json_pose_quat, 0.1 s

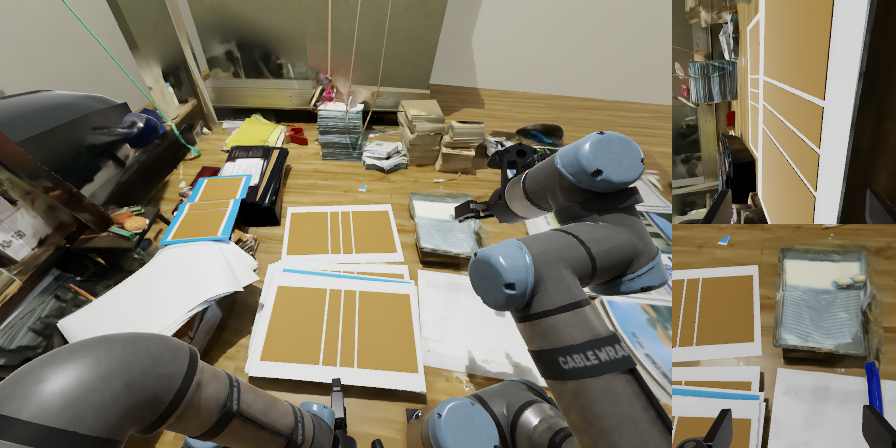R 374 -307 436, 51 1 -86, 2 -100 0, 88. L 82 6 106, 93 10 -34, -34 -4 -94, 87. Camera -83 -7 894, 68 4 -73, 6 -100 -1
{"right": {"position": [0.374, -0.307, 0.436], "rotation": [0.001, -0.964, -0.012, -0.266], "gripper": 0.088}, "left": {"position": [0.082, 0.006, 0.106], "rotation": [0.428, -0.609, 0.547, -0.383], "gripper": 0.087}}

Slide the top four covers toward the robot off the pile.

{"left": {"position": [0.087, 0.007, 0.096], "rotation": [0.428, -0.610, 0.547, -0.382], "gripper": 0.078}}
